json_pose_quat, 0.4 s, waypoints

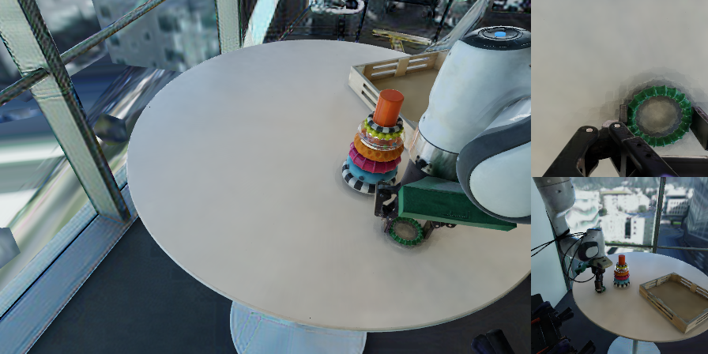R 486 103 12, 0 0 -100, 64 77 0, 62. Camera 276 494 524, 61 -33 -72, -47 -88 0
{"arm": {"position": [0.486, 0.103, 0.012], "rotation": [0.000, -0.338, -0.941, 0.001], "gripper": 0.062}}

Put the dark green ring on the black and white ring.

{"arm": {"position": [0.516, 0.096, 0.170], "rotation": [0.000, -0.339, -0.941, -0.001], "gripper": 0.021}}
